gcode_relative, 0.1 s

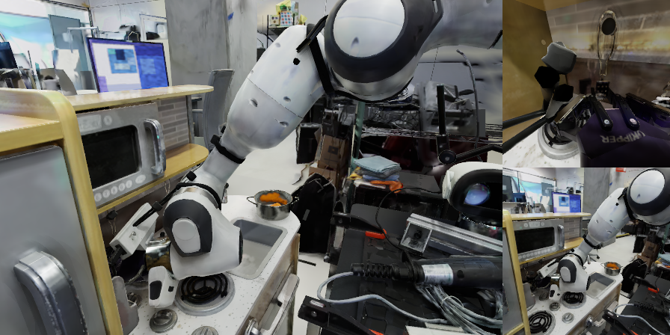R 820 180 80, 89 43 -18, 43 -90 0, 29. Camera 290 438 476, 42 -84 -34, -89 -45 0

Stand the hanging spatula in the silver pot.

G91 G1 X0.3 Y0.0 Z1.6 A0.0 B0.0 C0.0 S0.2
